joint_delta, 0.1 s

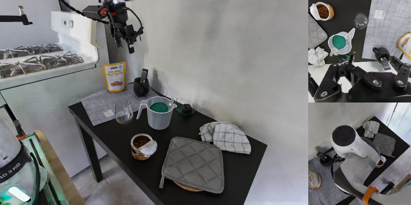R joints -1 -19 14 -136 -1 128 17, 483 99 339, 19 -3 -98, 9 100 -1, 90. Camera 104 -442 507, 60 58 -54, 71 -70 3

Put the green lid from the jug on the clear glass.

R499491460447508566405500
